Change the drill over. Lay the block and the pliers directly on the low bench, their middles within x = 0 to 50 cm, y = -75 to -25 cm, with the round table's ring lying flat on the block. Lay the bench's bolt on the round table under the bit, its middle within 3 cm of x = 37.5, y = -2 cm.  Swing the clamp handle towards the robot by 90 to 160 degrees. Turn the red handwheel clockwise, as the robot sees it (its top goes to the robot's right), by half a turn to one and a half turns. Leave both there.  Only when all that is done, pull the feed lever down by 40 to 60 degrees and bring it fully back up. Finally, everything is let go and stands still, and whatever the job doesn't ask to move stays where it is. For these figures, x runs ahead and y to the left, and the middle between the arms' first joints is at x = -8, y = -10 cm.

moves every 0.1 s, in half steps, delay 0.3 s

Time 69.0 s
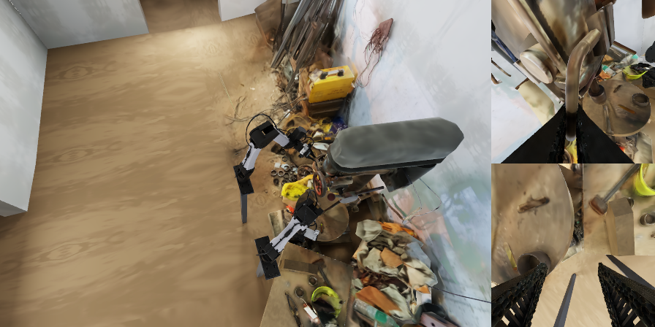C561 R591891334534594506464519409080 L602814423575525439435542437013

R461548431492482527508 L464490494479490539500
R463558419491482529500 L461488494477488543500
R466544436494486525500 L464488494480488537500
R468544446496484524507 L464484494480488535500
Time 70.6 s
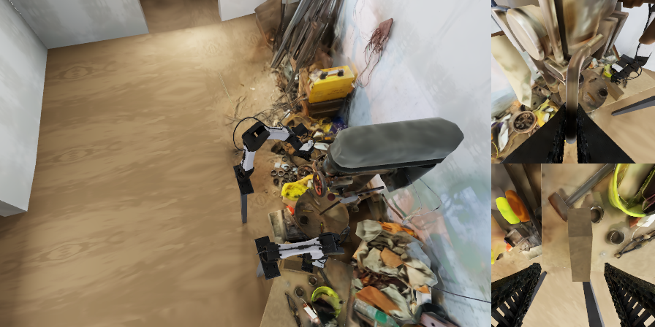C561 R598922296515599497479501402094 L593812422564555446436499423014

R432538497506494527500 L478442496478482513500
R433534503506496527500 L482438497476484510500
R432534505506498525500 L482434497476484508500
R428530505506500527500 L484432497474484508500
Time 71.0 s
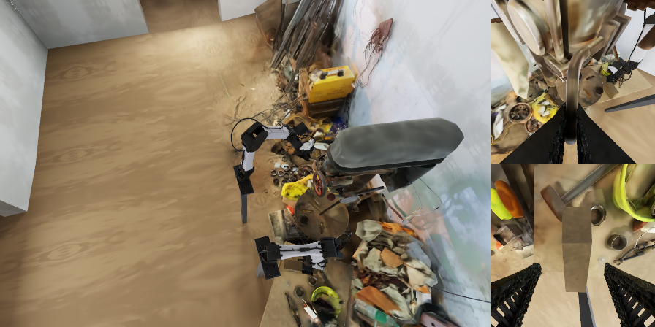C561 R598929293513599497482500402094 L591811422561559448439493421014

R426528504506500527500 L484430497473484506500
R431526503506500525500 L487428496473484504500
R431526503506500525500 L487426496473482504500
R428526505508500526500 L488424498473482502500
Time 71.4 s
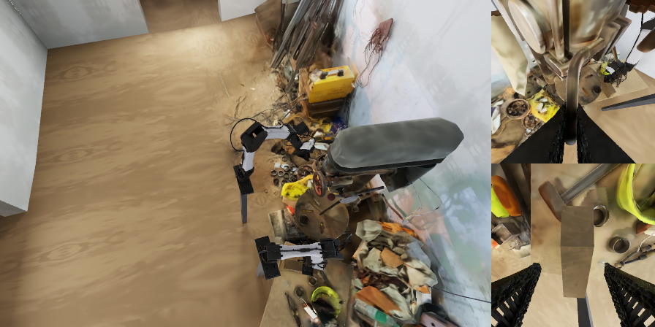C561 R598933293512599498484499401094 L591810422559562448441489420014

R428520506508500526500 L488426496473484502500
R428514506506502525500 L490428496474484500500
R430510507506502525500 L490428496474486498500
R430510507506502525500 L492430497474486498500
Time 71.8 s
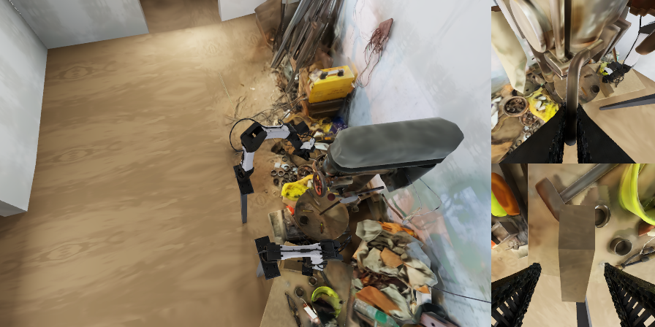C561 R598936292512599498485500401094 L590809422559563449443487419014

R430510507506502525500 L492430497474486496500
R430510507506502525500 L494432497477488494500
R434508505504502523500 L496440497479490493500
R447504503503502519500 L498446498483494491500
